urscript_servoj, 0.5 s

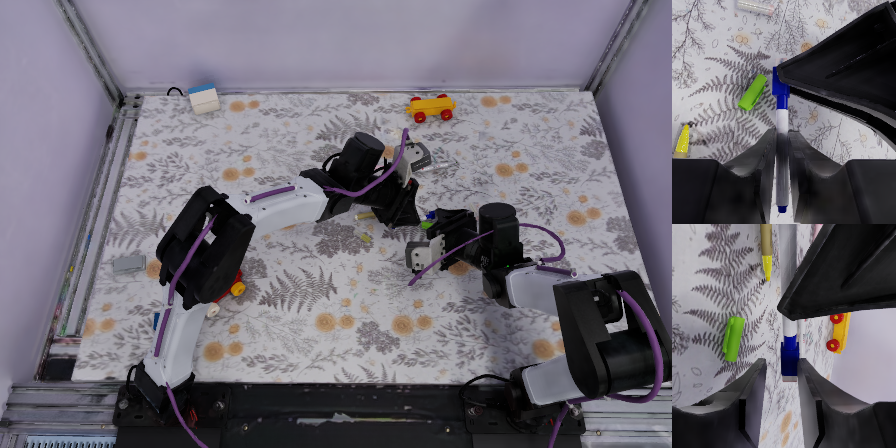R joints 13 84 23 27 -26 -90, 347 -177 76, 63 61 -48, 52 13 84, 25. L joints -43 124 87 -2 31 0, 350 -129 90, 15 -84 -52, -88 -36 32, 8. Camera -180 -15 978, 50 4 -87, 2 -100 -3
servoj([0.2211, 1.4577, 0.4055, 0.4696, -0.4624, -1.5787]) # right
rq_move(181) # right
servoj([-0.7437, 2.1558, 1.5230, -0.0372, 0.5456, -0.0034]) # left
rq_move(231) # left

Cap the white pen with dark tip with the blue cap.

servoj([0.1739, 1.3000, 0.4140, 0.2526, -0.4355, -1.5007]) # right
rq_move(176) # right
servoj([-0.7823, 2.0594, 1.3641, 0.0867, 0.3233, -0.1119]) # left
rq_move(255) # left
